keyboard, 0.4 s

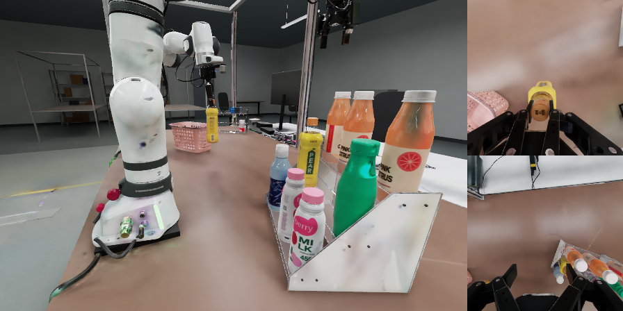R 325 -145 741, 6 99 9, 34 6 -94, 87. L -110 50 1049, 10 100 1, 4 0 -100, 31. Camera 377, 0 29 96, 100 0 0

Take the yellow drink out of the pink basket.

L> d8 f91 s15 e3 x31
